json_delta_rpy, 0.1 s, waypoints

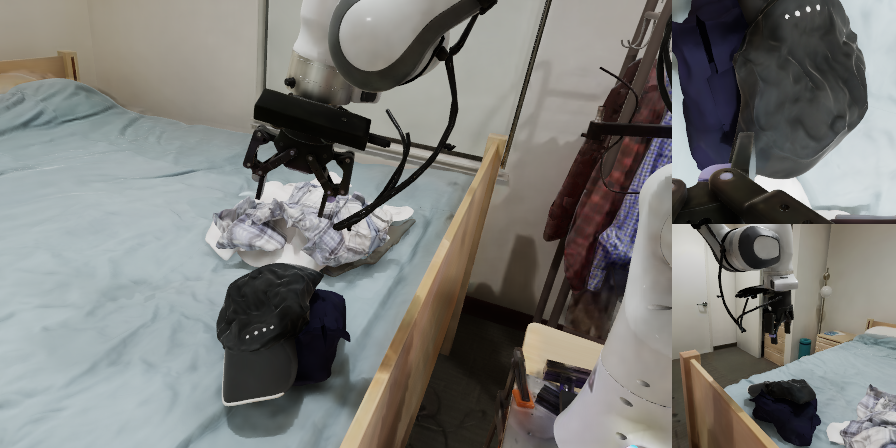R 502 -7 306, 18 3 -98, 94 30 18, 88. Camera 222 560 601, 30 -84 -45, -92 -38 9

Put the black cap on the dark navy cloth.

{"arm": {"position": {"x": -5.9, "y": -5.9, "z": 0.3}, "rotation": {"roll": -1.7, "pitch": 1.2, "yaw": -1.1}}}
